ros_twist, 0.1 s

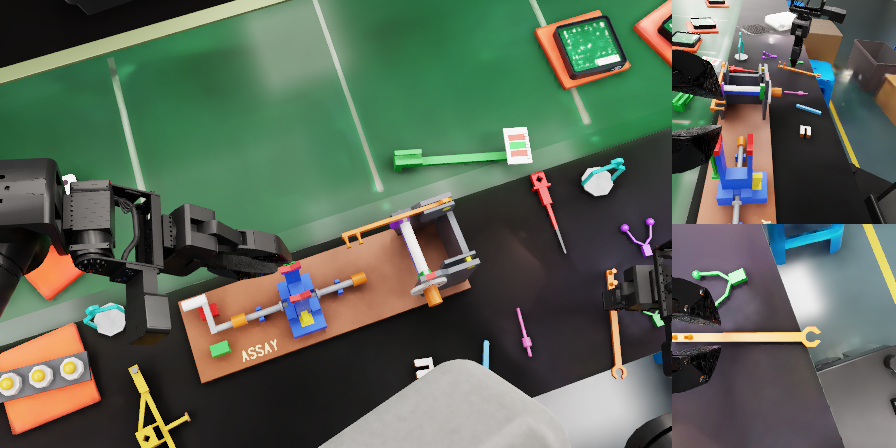R 199 -453 32, 0 -1 -100, 34 94 -1, 20. L 388 39 238, -26 -69 -67, 0 70 -72, 27. Camera 153 38 1142, 28 -9 -96, -32 -95 0

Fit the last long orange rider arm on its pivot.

right_twist: {linear: {x: -0.002, y: 0.000, z: -0.017}, angular: {x: 0.00, y: 0.00, z: 0.00}}
right_gripper: {position: 0.019}
left_twist: {linear: {x: 0.000, y: 0.000, z: 0.000}, angular: {x: 0.00, y: 0.00, z: 0.00}}
left_gripper: {position: 0.027}
